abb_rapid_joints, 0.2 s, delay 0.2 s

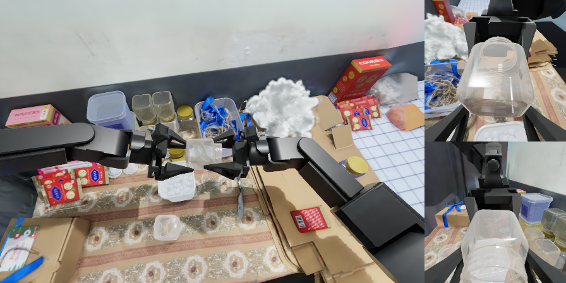R joints -16 21 35 -87 -24 59 -2, 423 32 215, -1 100 0, 100 1 -1, 62. L joints 54 -52 -96 102 45 -24 5, 422 83 200, 5 -90 -43, -100 -6 0, 62. Torso joints 212. Base. Camera 220 24 629, 50 0 -86, -1 -100 0
T_ROB_R: MoveAbsJ [-15.5,21.1,35.3,-87.1,-24.4,59.1,-2.0], vmax, fine, tool0;
T_ROB_R: g_MoveTo 61.8;
T_ROB_L: MoveAbsJ [54.3,-51.9,-96.5,102.5,45.2,-23.7,4.7], vmax, fine, tool0;
T_ROB_L: g_MoveTo 62.2;
Set_torso [211.7];
Set_base [0.0,0.0,0.0];

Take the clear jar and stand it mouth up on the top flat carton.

T_ROB_R: MoveAbsJ [-15.6,21.1,35.3,-87.1,-24.5,59.1,-1.9], vmax, fine, tool0;
T_ROB_R: g_MoveTo 56.5;
T_ROB_L: MoveAbsJ [54.3,-51.9,-96.5,102.5,45.1,-24.0,4.7], vmax, fine, tool0;
T_ROB_L: g_MoveTo 78.5;
